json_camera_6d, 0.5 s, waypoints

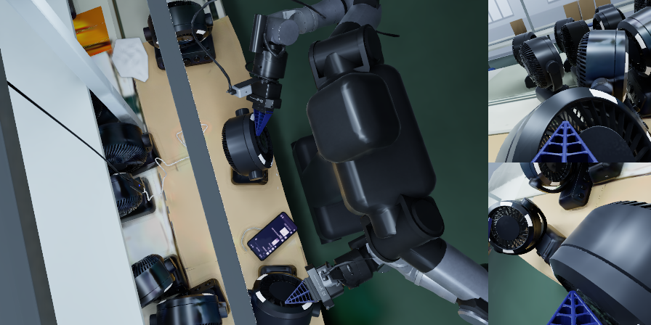R 39 -85 1364, -21 95 25, -56 -32 77, 0. L 117 369 1283, -90 43 -5, -41 -81 42, 0. Camera 1586, 0 -18 -98
{"right": {"position": [0.039, -0.085, 1.364], "rotation": [-0.805, -0.022, -0.593, -0.555, -0.323, 0.767], "gripper": 0.000}, "left": {"position": [0.117, 0.369, 1.283], "rotation": [-0.146, -0.402, -0.904, -0.408, -0.808, 0.425], "gripper": 0.000}}

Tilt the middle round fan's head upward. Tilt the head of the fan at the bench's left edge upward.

{"right": {"position": [-0.011, -0.075, 1.361], "rotation": [-0.827, 0.018, -0.562, -0.516, -0.422, 0.745], "gripper": 0.000}, "left": {"position": [0.109, 0.388, 1.285], "rotation": [-0.196, -0.396, -0.897, -0.477, -0.761, 0.440], "gripper": 0.000}}
